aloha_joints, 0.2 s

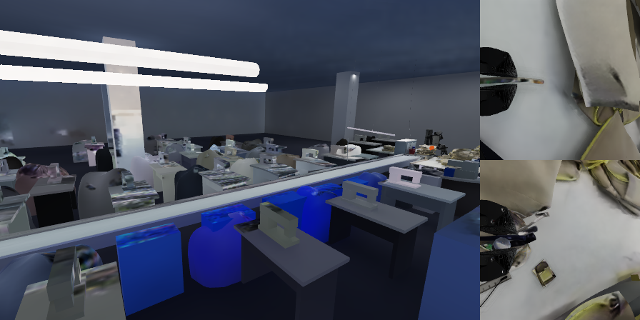R joints -28 -12 5 -80 -66 7 -81, 580 -415 130, 33 -56 -76, -94 -22 -24, 20. L joints 57 22 10 -130 13 22 -12, 240 268 27, 69 -25 -68, -34 -94 0, 8. Camera 5517 -7418 1355, -95 23 -21, 23 97 0
[0.994, 0.388, 0.183, -2.275, 0.219, 0.387, -0.210, 0.08, -0.497, -0.201, 0.082, -1.388, -1.158, 0.122, -1.412, 0.21]

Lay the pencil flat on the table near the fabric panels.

[0.972, 0.386, 0.164, -2.238, 0.211, 0.369, -0.208, 0.00, -0.513, -0.203, 0.077, -1.354, -1.161, 0.124, -1.393, 0.20]
